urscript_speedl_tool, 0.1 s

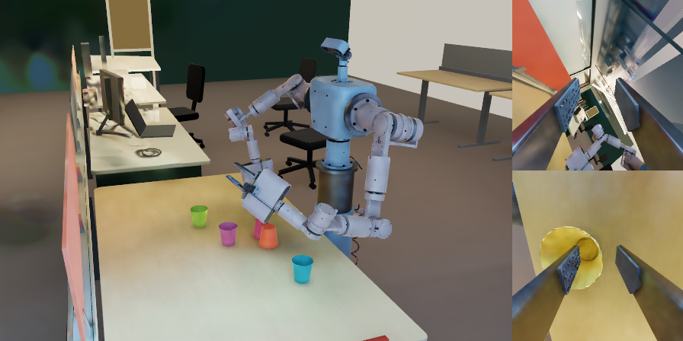R 30 858 1954, 17 98 -10, -93 13 -34, 46. L -71 524 1424, -76 -42 50, 51 -86 5, 43. Camera 932, 0 34 94, 100 0 0

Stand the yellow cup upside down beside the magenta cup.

speedl(in_tool([0.000, 0.001, 0.006, 0.00, 0.00, 0.00]), a=5) # right
rq_move(117) # right
speedl(in_tool([0.000, 0.000, 0.000, 0.00, 0.00, 0.00]), a=5) # left
rq_move(119) # left
